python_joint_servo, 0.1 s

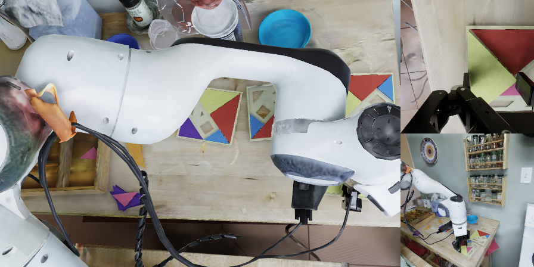R joints 44 53 -81 -145 76 122 -1, 303 -295 29, 3 2 -100, 100 -9 3, 59. Camera 144 -205 856, 28 24 -93, 7 -97 -23
arm.servo_j([0.765, 0.934, -1.416, -2.536, 1.330, 2.135, -0.013])
arm.gripper.move(0.059)

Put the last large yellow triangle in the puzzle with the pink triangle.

arm.servo_j([0.765, 0.968, -1.400, -2.525, 1.328, 2.137, 0.017])
arm.gripper.move(0.049)
